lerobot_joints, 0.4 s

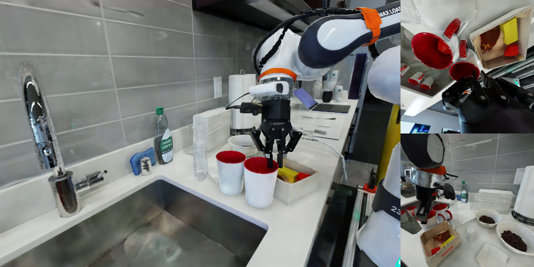R joints -130 69 100 -164 -53 107 -107, 261 -15 111, -18 29 -94, -73 -68 -7, 22. Camera 92 452 354, 65 -70 -31, -74 -67 -4
{"j1.pos": -129.9, "j2.pos": 68.9, "j3.pos": 100.2, "j4.pos": -164.2, "j5.pos": -53.1, "j6.pos": 107.2, "j7.pos": -106.5, "grip.pos": 25}

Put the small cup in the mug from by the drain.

{"j1.pos": -134.9, "j2.pos": 70.6, "j3.pos": 111.6, "j4.pos": -160.6, "j5.pos": -46.5, "j6.pos": 104.9, "j7.pos": -94.3, "grip.pos": 67}
